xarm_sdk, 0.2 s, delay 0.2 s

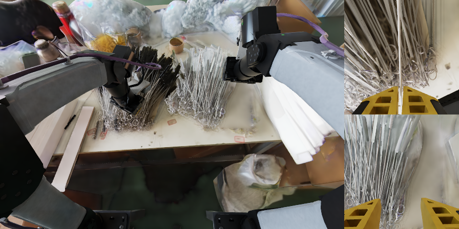R 434 -216 188, 57 -9 -81, -14 -99 1, 39. L 360 138 95, 13 -4 -99, -51 -86 -3, 1. Camera 62 -23 570, 50 4 -87, 1 -100 -4
right.set_servo_cartesian([434.3, -215.9, 188.0, 179.5, -35.4, -7.9])
right.set_gripper_position(357)
left.set_servo_cartesian([359.9, 138.0, 95.1, -178.1, -7.3, -31.0])
left.set_gripper_position(8)

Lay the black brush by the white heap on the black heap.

right.set_servo_cartesian([434.3, -215.9, 188.0, 179.5, -35.5, -7.9])
right.set_gripper_position(363)
left.set_servo_cartesian([393.4, 186.7, 119.3, -178.4, -16.4, -9.5])
left.set_gripper_position(0)
